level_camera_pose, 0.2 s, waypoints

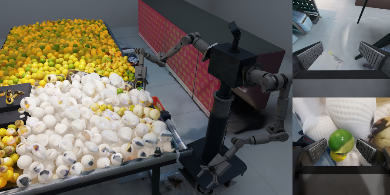R -54 1074 1693, -6 91 -41, -97 5 25, 71. L 347 1245 900, -67 65 -36, -49 -2 87, 81. Base. Head -37 34. Camera 1150, 0 56 83, 100 0 0
R486768673494591459403505525071 L587811475433565464451498587081 B500500500 E500500

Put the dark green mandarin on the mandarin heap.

R486768673494591459403505525066
